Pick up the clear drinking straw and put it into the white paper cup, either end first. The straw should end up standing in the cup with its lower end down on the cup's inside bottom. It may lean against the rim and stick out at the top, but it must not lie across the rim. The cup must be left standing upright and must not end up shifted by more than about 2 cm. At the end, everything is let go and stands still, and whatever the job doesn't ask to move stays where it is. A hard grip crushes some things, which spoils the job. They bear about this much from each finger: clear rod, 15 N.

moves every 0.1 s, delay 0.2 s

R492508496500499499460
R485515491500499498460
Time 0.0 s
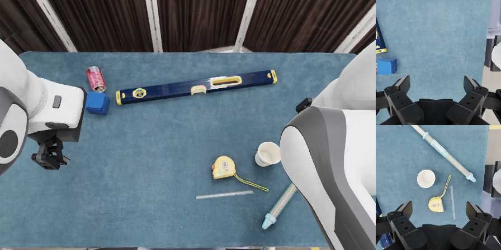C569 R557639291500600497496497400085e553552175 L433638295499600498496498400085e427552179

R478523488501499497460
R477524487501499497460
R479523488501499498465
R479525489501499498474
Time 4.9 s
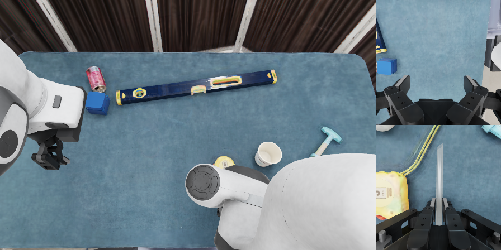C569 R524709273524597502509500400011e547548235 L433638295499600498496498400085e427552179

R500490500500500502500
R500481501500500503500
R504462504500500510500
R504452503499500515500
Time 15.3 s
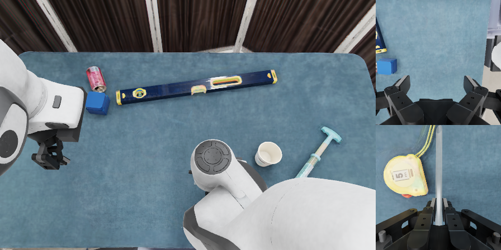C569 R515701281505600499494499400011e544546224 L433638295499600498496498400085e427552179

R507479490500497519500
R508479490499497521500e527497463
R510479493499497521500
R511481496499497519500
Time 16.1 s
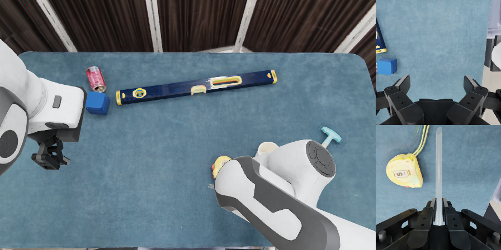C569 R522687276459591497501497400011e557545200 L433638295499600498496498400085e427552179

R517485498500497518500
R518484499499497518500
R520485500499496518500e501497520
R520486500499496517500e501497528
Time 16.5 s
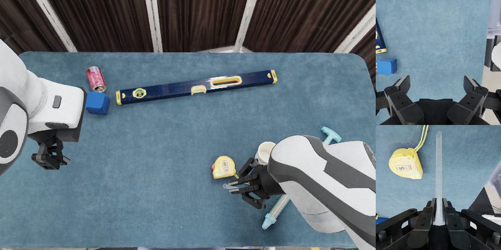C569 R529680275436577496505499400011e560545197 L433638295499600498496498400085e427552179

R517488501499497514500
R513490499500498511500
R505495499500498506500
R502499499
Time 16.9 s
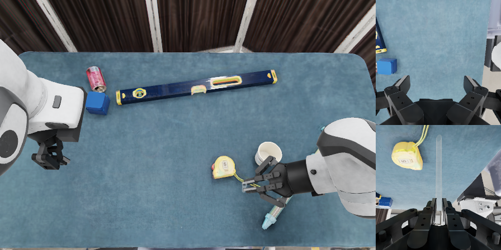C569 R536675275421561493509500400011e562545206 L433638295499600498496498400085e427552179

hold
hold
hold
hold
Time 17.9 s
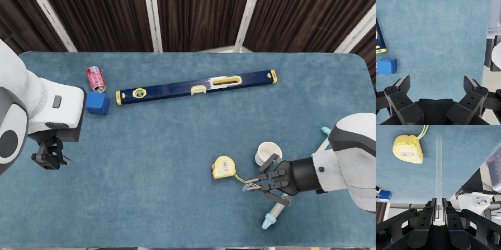C569 R538670275419557491511500401011e562545205 L433638295499600498496498400085e427552179

R510472510499497502500
R512473512500497502500
R515476515500497502500
R516479517499497502500
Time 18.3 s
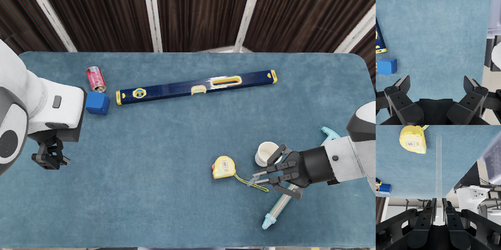C569 R541660279418556488515500401011e562545202 L433638295499600498496498400085e427552179

R518484520499496502500
R519486522499496502500
R520491524499496502500
R520495523499496502500
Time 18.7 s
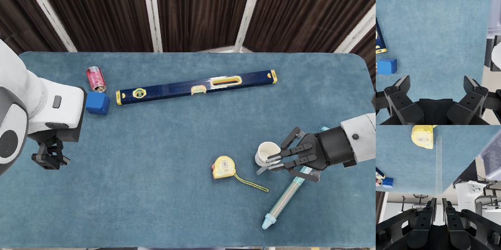C569 R546652285417554484519500402011e563545207 L433638295499600498496498400085e427552179

R512499515
R509501513500499502500
R509501512501499502500
R513502514
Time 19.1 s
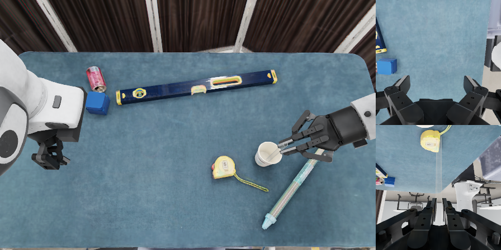C569 R554650294417552479524499403011e564546222 L433638295499600498496498400085e427552179

R510503512500498501500
R506502508
R505502507
R505502506500499501500
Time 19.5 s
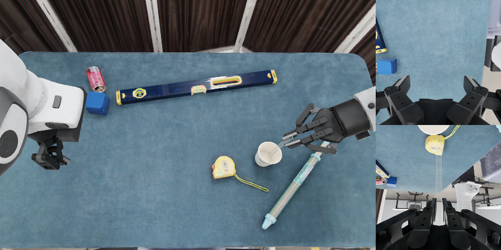C569 R557650298417551478525500403011e564547228 L433638295499600498496498400085e427552179

R504502504
R505502505
R505502505
R505502505500500502500
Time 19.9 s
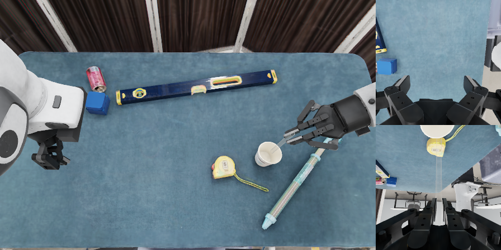C569 R559651301417551477527500404011e564548233 L433638295499600498496498400085e427552179

R503502503
R501501502
hold
hold
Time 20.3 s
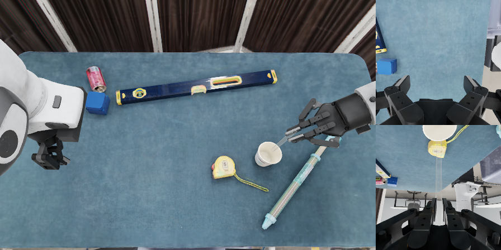C569 R560652302417550476527500404011e564549236 L433638295499600498496498400085e427552179

hold
hold
R500507500
R500514499500500499500
R500526500501500498500
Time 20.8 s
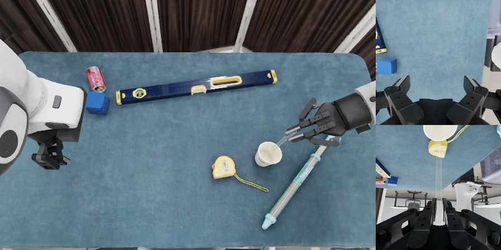C569 R560652302417550476527500404011e564549237 L433638295499600498496498400085e427552179

R499532501501500497500
R499534501501500497500
R499534500501500497500
R500529501
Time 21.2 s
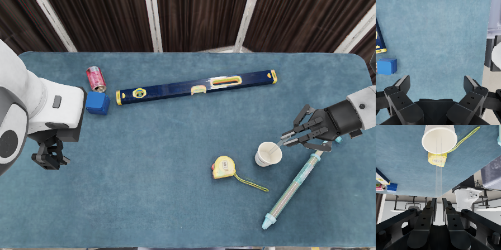C569 R560662302418552477527500404011e564551241 L433638295499600498496498400085e427552179

R499525501501500498500
R499518501
R499514501
R492508498502500494500
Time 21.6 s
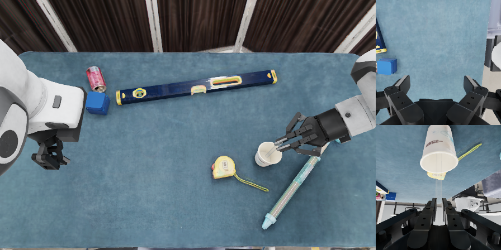C569 R560674302420555477527500404011e563553246 L433638295499600498496498400085e427552179

R488505497504500489500
R483500494504499487500
R490499495502500493500
R497503497501500495500
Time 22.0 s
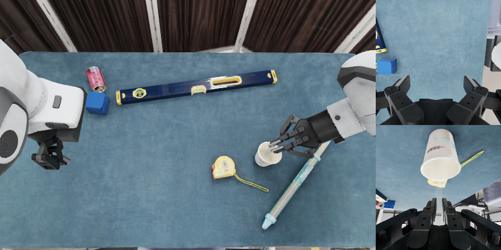C569 R557677302426564479527500404011e562552243 L433638295499600498496498400085e427552179

R497505498501500495500
R493503498502500493500
R491501497502500494500
R494501497502500494500
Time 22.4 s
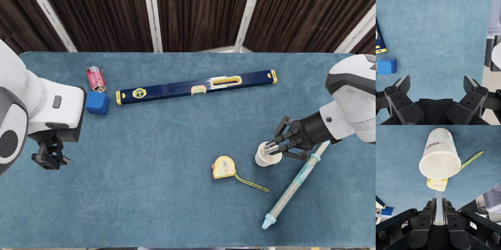C569 R554677301432570481527500404011e561549236 L433638295499600498496498400085e427552179

R495502497501500494500
R495502498501500495500
R498501498
hold
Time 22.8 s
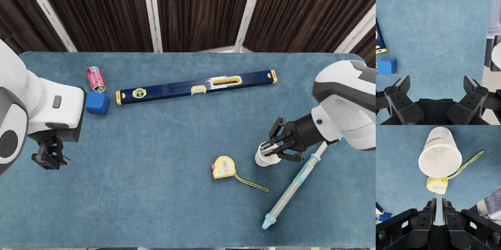C569 R551678300437576482527500404011e560547230 L433638295499600498496498400085e427552179

hold
hold
hold
R500500500500499500525
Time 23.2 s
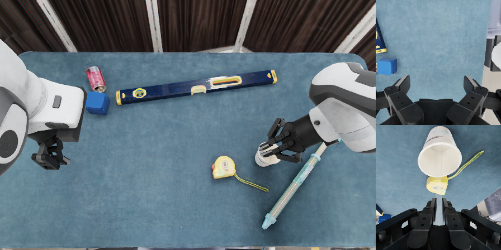C569 R551678299438577483527500404011e560547229 L433638295499600498496498400085e427552179

R500500500500500500525
R501498501500500500521
R502497501500500500513
R506489502
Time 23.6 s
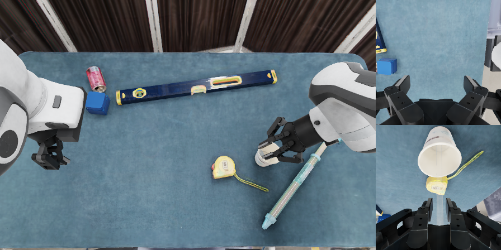C569 R551678299438577483527500404027e560547228 L433638295499600498496498400085e427552179

R509483502
R514473503
R517470504
R517469504
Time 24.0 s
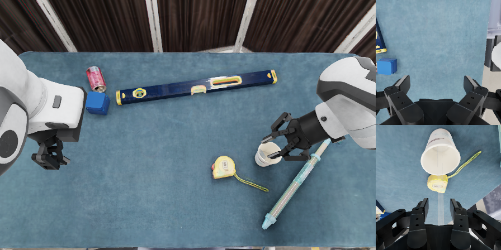C569 R554673301438577483527500404035e561546226 L433638295499600498496498400085e427552179

R516470504
R508484501
R502495500
R498503499
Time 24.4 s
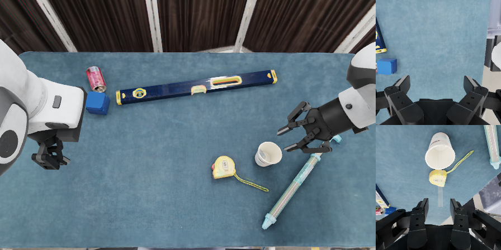C569 R560661302438577483527500404035e562545221 L433638295499600498496498400085e427552179

R499502500
hold
hold
hold
